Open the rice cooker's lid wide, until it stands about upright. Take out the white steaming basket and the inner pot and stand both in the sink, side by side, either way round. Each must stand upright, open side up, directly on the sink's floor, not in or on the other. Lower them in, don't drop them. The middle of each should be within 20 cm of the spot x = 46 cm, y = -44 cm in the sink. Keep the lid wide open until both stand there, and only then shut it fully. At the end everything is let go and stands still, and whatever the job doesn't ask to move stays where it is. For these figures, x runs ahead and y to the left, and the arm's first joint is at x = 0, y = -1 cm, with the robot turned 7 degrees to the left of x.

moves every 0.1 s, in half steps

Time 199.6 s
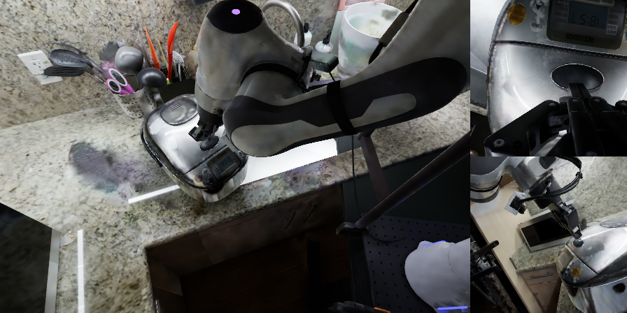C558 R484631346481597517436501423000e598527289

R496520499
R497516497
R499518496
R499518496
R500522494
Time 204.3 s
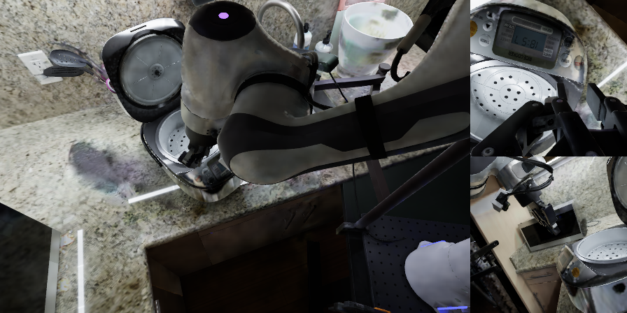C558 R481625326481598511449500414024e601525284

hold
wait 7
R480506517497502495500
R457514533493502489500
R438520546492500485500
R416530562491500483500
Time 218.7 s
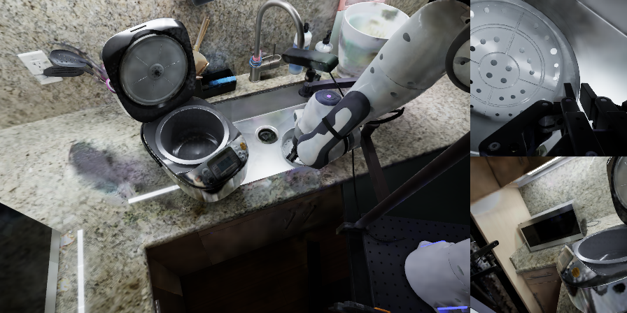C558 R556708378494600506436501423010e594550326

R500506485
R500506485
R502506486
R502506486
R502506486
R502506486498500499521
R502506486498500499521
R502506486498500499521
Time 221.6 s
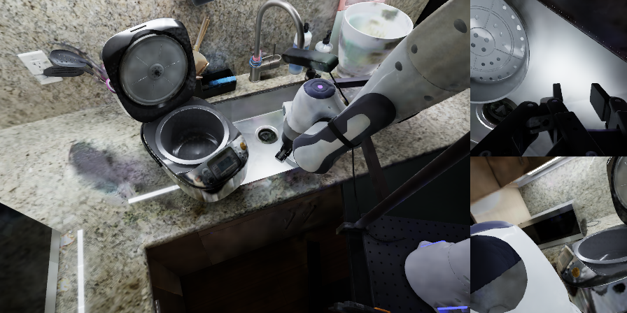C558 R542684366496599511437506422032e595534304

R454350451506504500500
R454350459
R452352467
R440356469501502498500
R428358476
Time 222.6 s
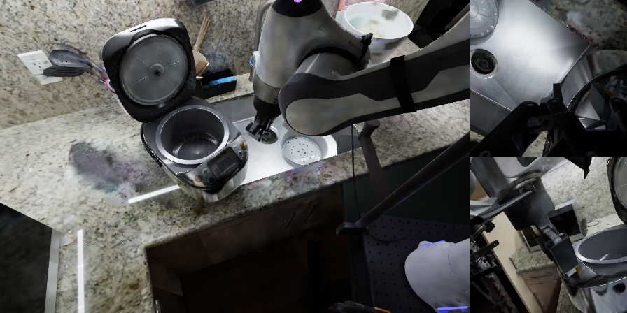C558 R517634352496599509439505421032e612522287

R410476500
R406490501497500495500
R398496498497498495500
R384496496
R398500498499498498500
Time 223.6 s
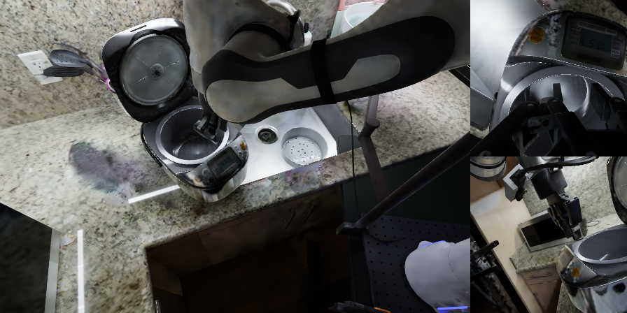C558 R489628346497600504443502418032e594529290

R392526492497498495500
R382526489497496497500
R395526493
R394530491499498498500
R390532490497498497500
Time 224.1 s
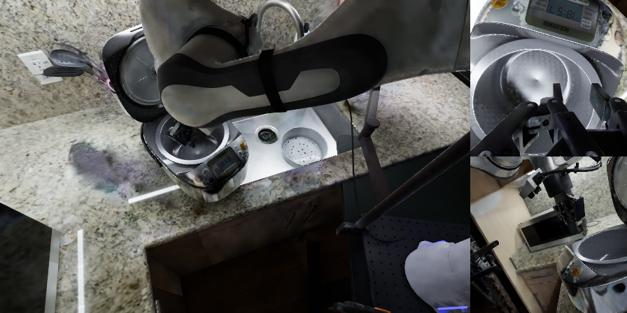C558 R475629342499600502446501416032e583537291

R383534487497498497500
R396532491
R413552497
R433564501499502498500
R445570502
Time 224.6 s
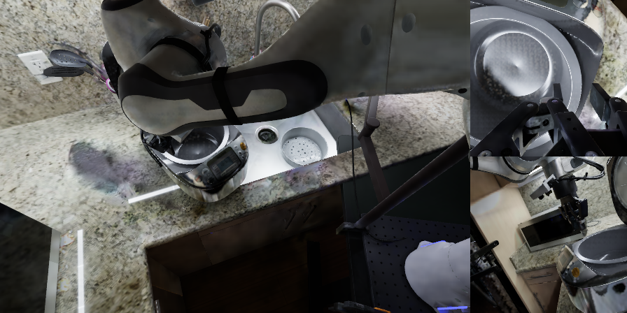C558 R463634339500600500449500414032e573546293

R455564503
R463558504
R470550503
R474544505
R474542505
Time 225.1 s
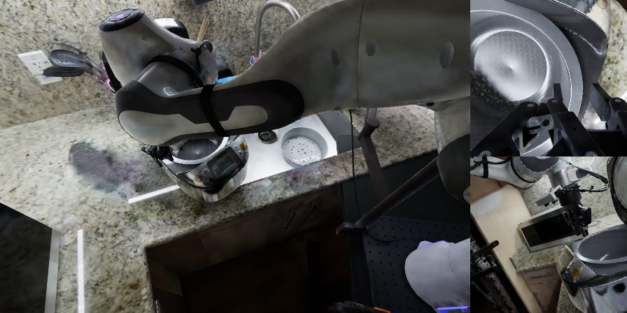C558 R461640339502600499449500414032e569550294

R474538505
R473540506501504504500
R473542506503504505500
R471542506503504505500
R471538506503504505500
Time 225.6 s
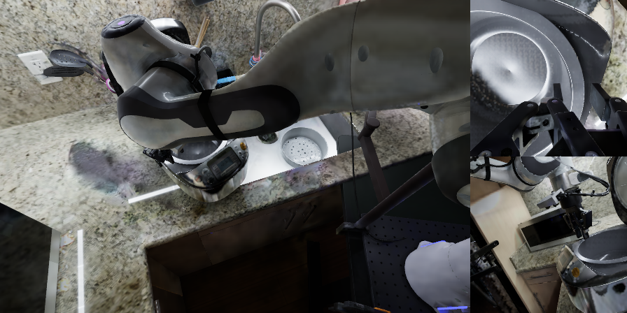C558 R461643339503600499449500414032e569551294

R473534506503504505500
R473530506502504507500
R473526506502504507500
R473526506503504505500
R475528507503504505500
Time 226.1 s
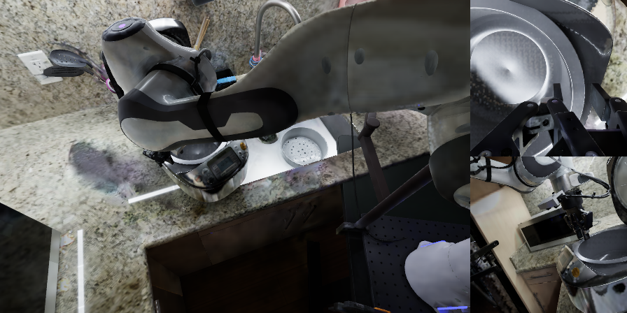C558 R460644339502600499449500414032e568552294

R477526506
R482518505
R488508505
R493498504
R499496504
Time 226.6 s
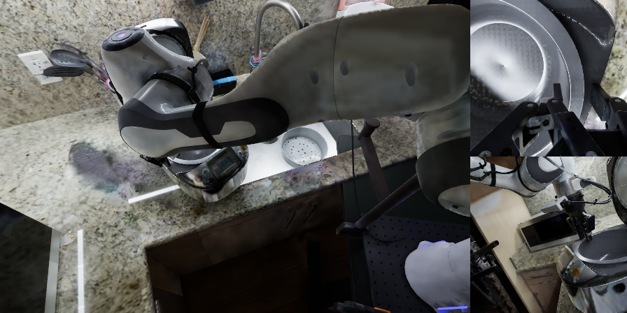C558 R457647340500600500447500415032e566554295

hold
R504498501
R504498499
R504500499
R505500497
R504498499
R504498499
R504498499
R504498499
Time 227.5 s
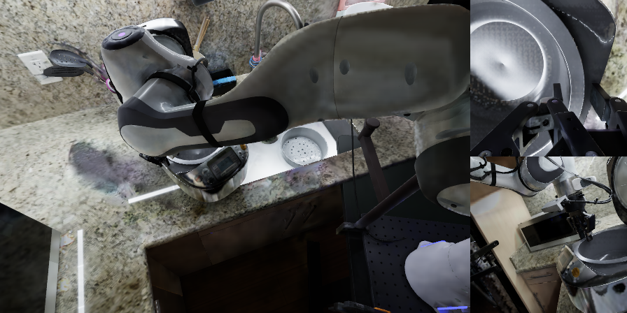C558 R457647340500600500447500415032e566555295

R504498499500500500468
R504498499500500500468
R504498499500500500472
R504498499500500500481
R504500499500498500485
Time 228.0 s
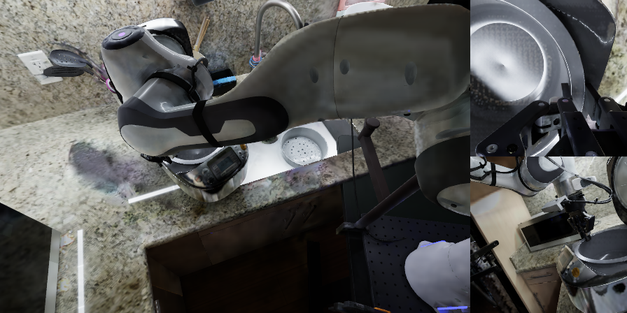C558 R457647340500600500447500415016e566555295

R504500499500498500485
R504500499500498500485
R504500499
R504500499
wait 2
R497494495503500497490
R493488489507500496490
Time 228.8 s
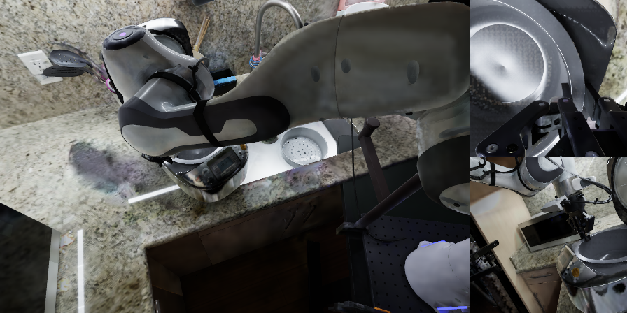C558 R458647340501600500448500415015e567554295

R493472489507500496490
R492454491506502495490
R492438493
R487424496
R487410496
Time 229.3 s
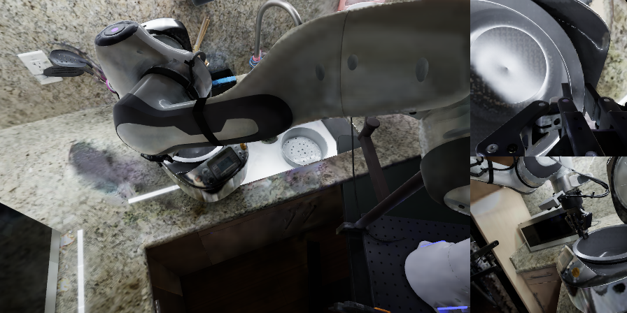C558 R459643339503600501449502414015e567553294

R487404496503504503490
R487398496503504505490
R489398497503504505490
R489400497500504506490
R490404497495504509490
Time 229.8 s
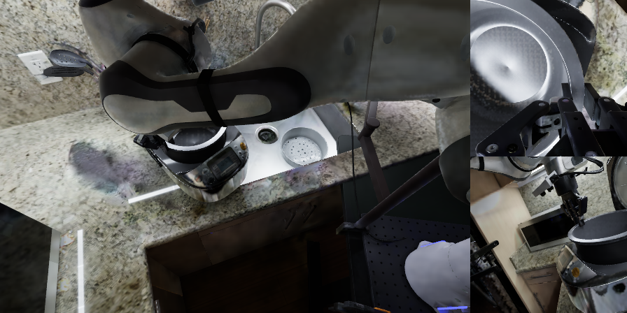C558 R459629339501600501449502414015e570550294

R491410495490504514490
R493416496482504518490
R497416497473502525490
R502416499468502530490
R512414508465500533490
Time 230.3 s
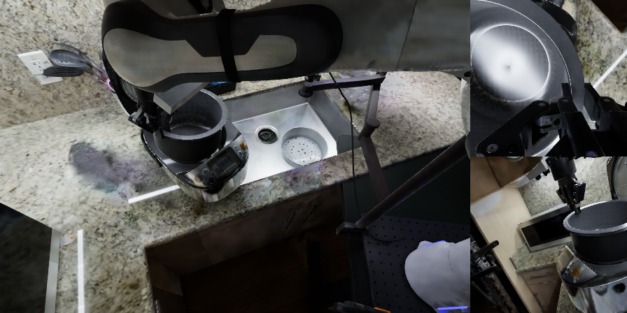C558 R459617340490599488448485416015e575545296

R517410513464500535490
R525404522468500536490
R530398526471502535490
R538392533482502530490
R545386537491502524490
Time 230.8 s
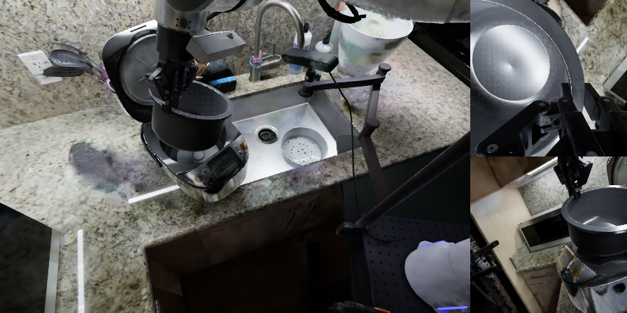C558 R465603346473592472453462420015e585538301

R531412522495502515490
R518436503497502510490
R503462490496500507490
R493476488496500505490
R490480491496500505490
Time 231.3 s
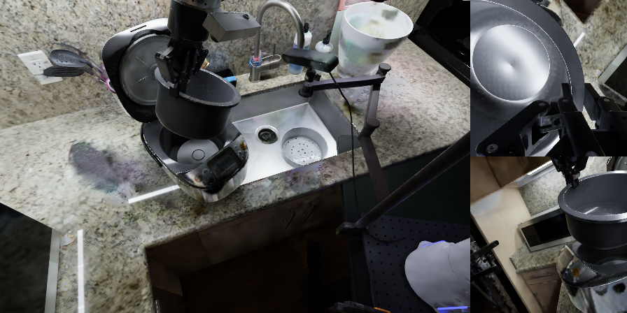C558 R470597348470591472454460420015e590534300

R489478495496502505490
R490478497496502505490
R494480500
R495486503
R496492505
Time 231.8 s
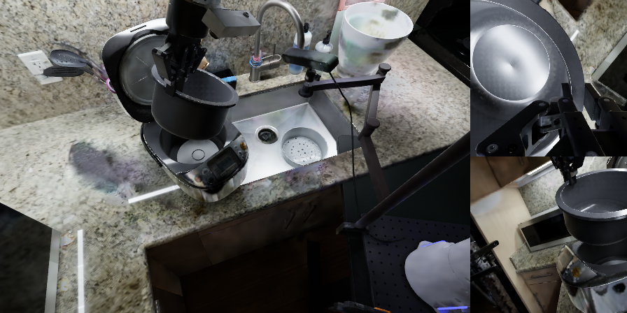C558 R469594347468590470455458421015e591534300

R498498506
R499502504
hold
R498504499
R496502499
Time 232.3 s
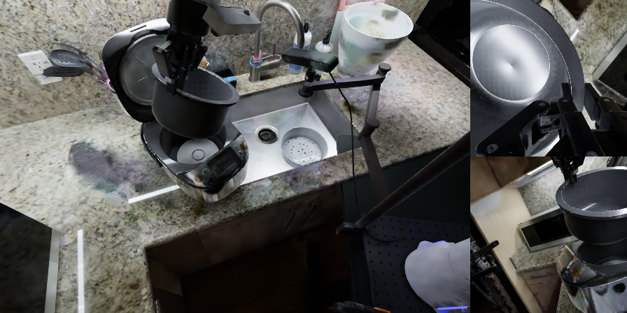C558 R469594348468590470455458422015e591534300

R496502501
R496502501
R495502503
R497504503
hold
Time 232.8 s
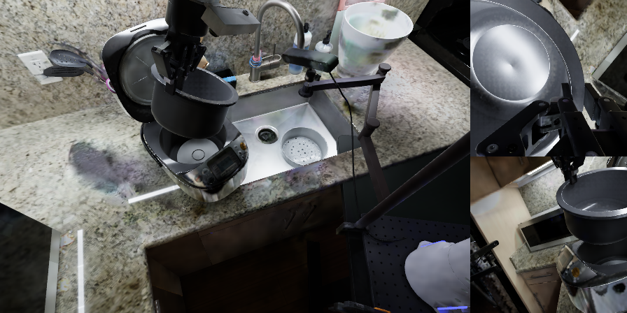C558 R468594348468590470455458421015e590534300

hold
hold
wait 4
R533496495498486499490
R562494494499470498490
R564492494499470498490
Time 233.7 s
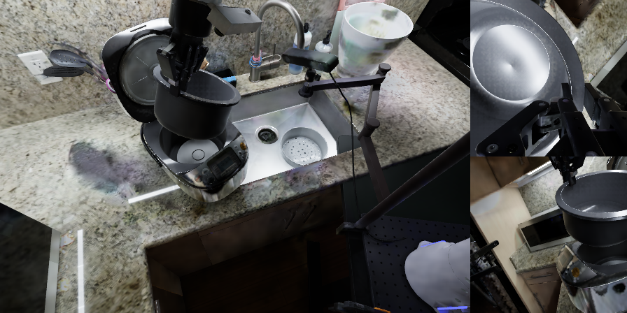C558 R472595347471590467460458419015e590534300

R580488497498466499490
R591486496496460499490
R581488493496466499490
R588490493497464497490
R592492492499460498490
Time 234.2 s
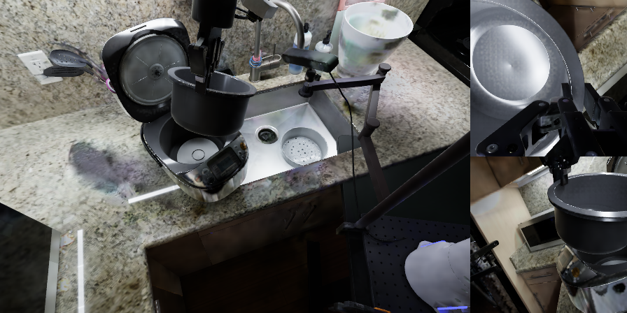C558 R485593347481589459479456413015e593533301

R580494493499466498490
R587496495501464496490
R599498497502458494490
R585500496504466495490
R592500499502462494490
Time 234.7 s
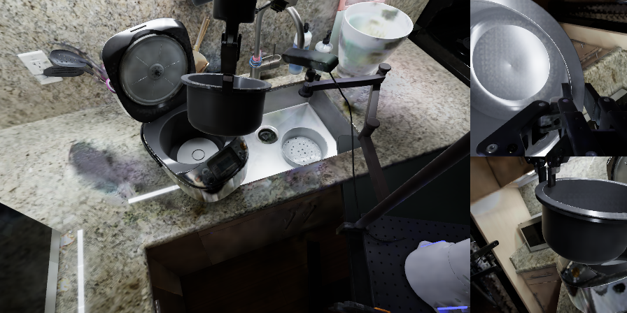C558 R498592346493588454499454411015e596532302

R599502499502458494490
R582502498502466494490
R588504500502464494490
R594504499502458494490
R607508499502450492490
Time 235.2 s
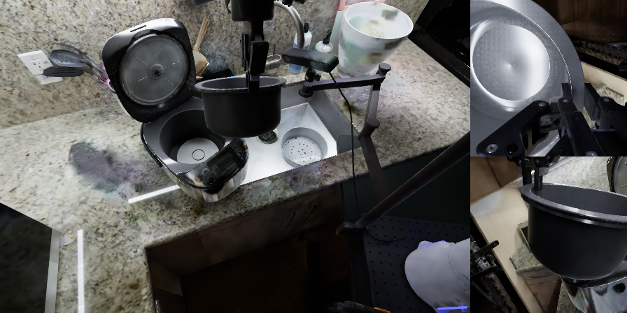C558 R511592346507588453519452414015e597531302

R611508498500448492490
R611512498500446492490
R609514498500446492490
R605518498500444492490
R603520498501444490490
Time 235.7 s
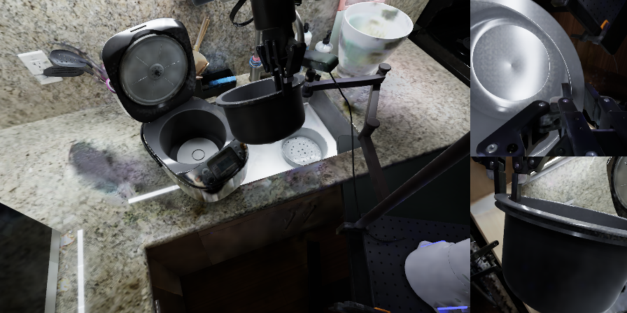C558 R528594347526586456544449426015e599530301

R599522497501444490490
R597524496501442490490
R593528497501442490490
R592530499503442489490
R588532500503442489490
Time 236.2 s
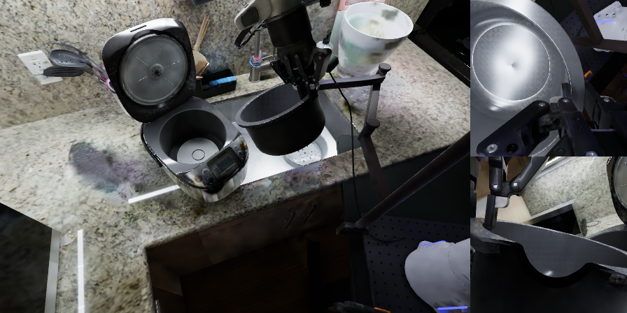C558 R542599348544583466563445445015e602528298

R584536505505440489490
R577542509507440492490
R573548514508438494490
R568552518508438494490
R566554522510438495490
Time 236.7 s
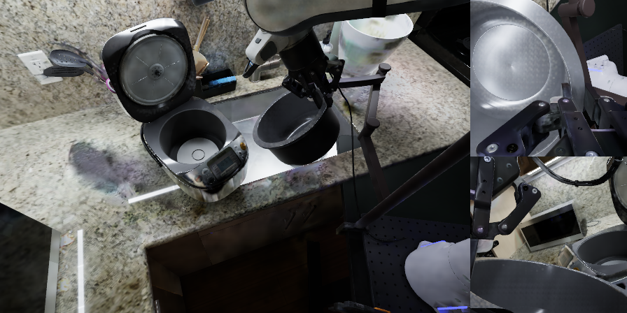C558 R553607351557580483574440468015e605525294

R558558528511436493490
R553562533510436495490
R540568541512436495490
R527574548511438497490
R521552536509454498490
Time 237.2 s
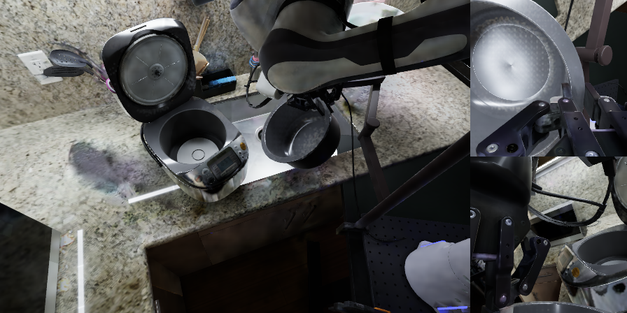C558 R559620358562578505578439491015e608524291

R508550536508460500490
R498550541508462500490
R488556553508464500490
R483564557506468500490
R478568560504474499490
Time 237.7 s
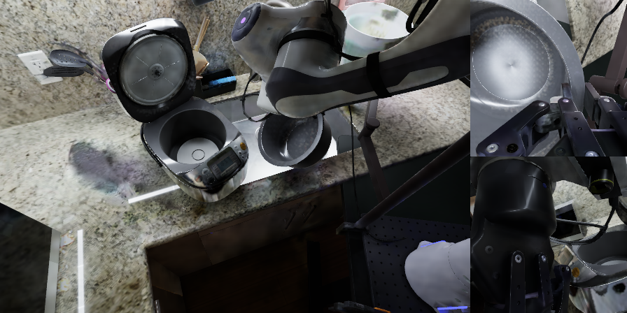C558 R557630365559579517580439502015e605525293

R475570561503478497490
R473566563503482497490
R466564563502486499490
R462562562502492499490
R461562559502496499490
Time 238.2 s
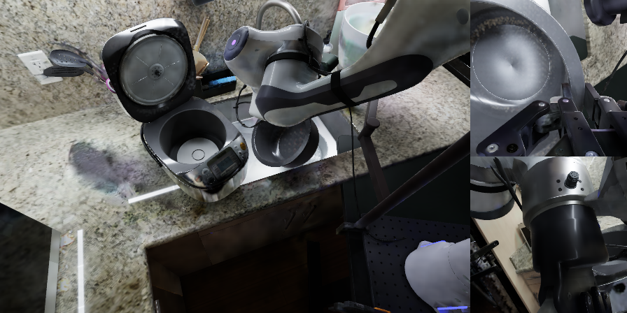C558 R552642374560578519579439504015e597531300

R458564554502502499490
R458566550504508501490
R456570541503516503490
R455572532503522505490
R455570526500530506490
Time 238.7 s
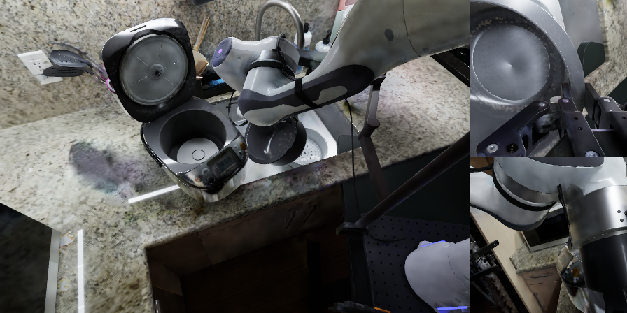C558 R546654381561578515579439496015e587540308

R454568520500538508490
R458562514500544508490
R459556511500548508490
R462546507499550510490
R463538505501552511490
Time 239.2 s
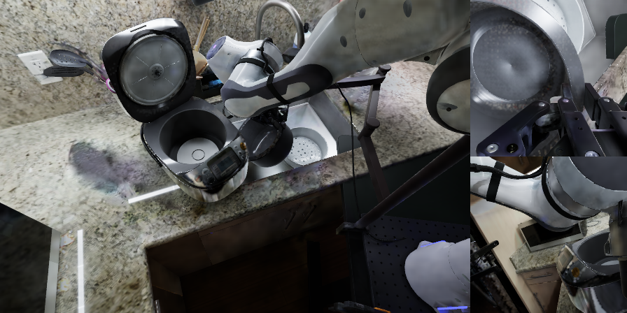C558 R539665383557582498579445473015e580552316

R465530504500552513490
R468524501502552513490
R469520499502552513490
R470518497505554512490
R468516495505554512490
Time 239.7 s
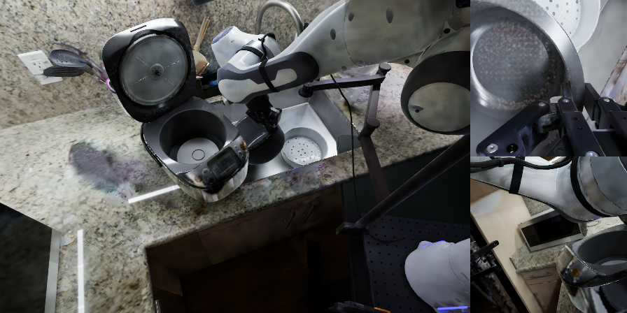C558 R532670383546587483570453446015e579558321

R468516495505554512490
R466522494507552512490
R466528496509550513490
R474538496509540513490
R483546493507528511490
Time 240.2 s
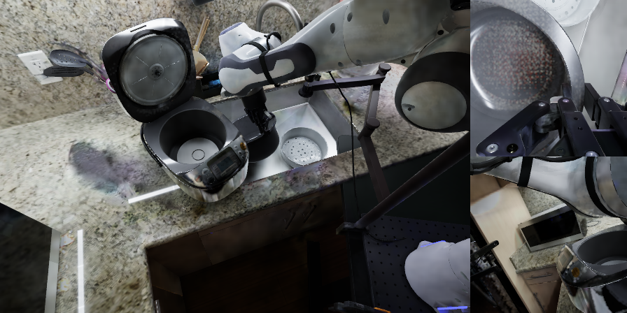C558 R526674383533591474554459426015e580559323

R499550483511520512490
R509552469512518514490
R520548456517516520490
R529538444520516523490
R534534435524516524490
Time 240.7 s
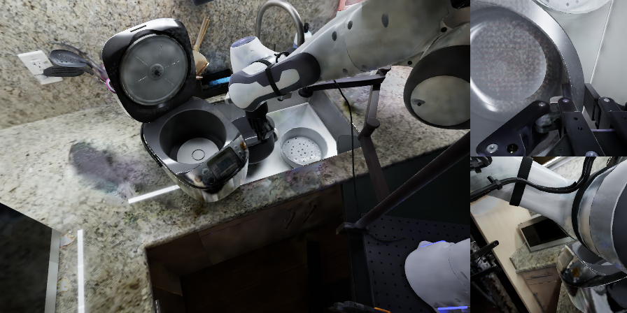C558 R525684381521596480549472417015e582556321

R539534426522514523490
R538534422523514522490
R536534423521512519490
R530522434515508513490
R527520439511506512490
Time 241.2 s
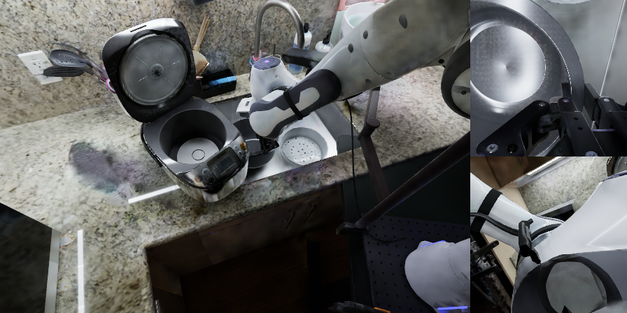C558 R528690375509599492544489411015e585548316

R525518445510506509490
R523518446510506509490
R521514452508504509490
R520512454506504506490
R520512454506502506490
